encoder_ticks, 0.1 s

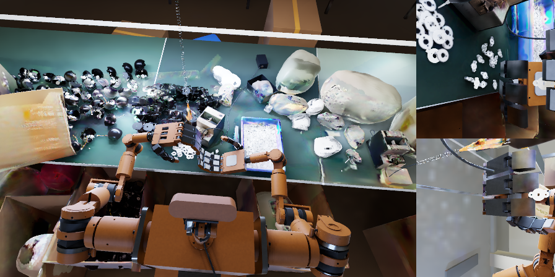R joints 131 -89 -88 -51 58 92 91, 511 -40 197, 18 44 88, 76 -63 16, 100, tips -131 -36 144, -207 -150 122, -186 -182 119, -157 -207 107. L joints -118 -80 -87 54 -119 -96 -84, 449 142 176, -15 -23 -96, 71 -71 6, 88, tips -134 49 137, -181 149 124, -153 175 124, -127 200 113. Camera -100 -12 1269, 52 2 -86, 8 -100 2
3537,1031,1043,1469,2711,3099,3079,100,-131,-36,144,-207,-150,122,-186,-182,119,-157,-207,107,704,1142,1053,2664,692,951,1090,88,-134,49,137,-181,149,124,-153,175,124,-127,200,113

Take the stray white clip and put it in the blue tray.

3538,1032,1044,1464,2711,3104,3083,107,-130,-35,144,-214,-154,117,-193,-187,114,-164,-212,102,702,1142,1055,2657,694,947,1099,87,-133,48,137,-181,149,124,-153,175,124,-127,201,113
